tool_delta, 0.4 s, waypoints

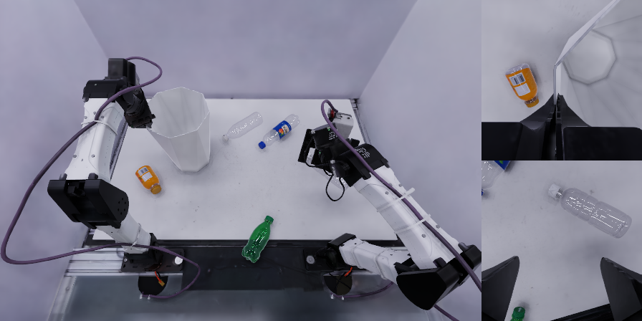R 253 618 381, 22 69 69, 96 -1 -29, 93. L -311 590 497, -13 85 52, 93 -8 36, 3. Camera 854, 0 86 51, 100 0 0

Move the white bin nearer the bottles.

R500500500 L509509480499504499497
